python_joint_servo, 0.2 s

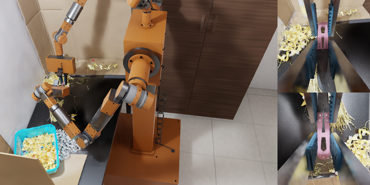R joints 18 114 -56 -63 -19 -39 136, 495 12 150, 0 26 -97, 100 0 0, 18. L joints -118 -87 119 -98 -59 85 45, 495 57 146, 1 -80 -60, -100 0 -1, 15. Camera -106 989 1196, 10 -67 -74, -99 -14 0
right.servo_j([0.321, 1.998, -0.980, -1.095, -0.335, -0.680, 2.375])
right.gripper.move(0.018)
left.servo_j([-2.060, -1.516, 2.082, -1.719, -1.033, 1.486, 0.791])
left.gripper.move(0.015)

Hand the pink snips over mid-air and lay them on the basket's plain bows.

right.servo_j([0.315, 1.994, -0.982, -1.094, -0.338, -0.687, 2.368])
right.gripper.move(0.013)
left.gripper.move(0.011)
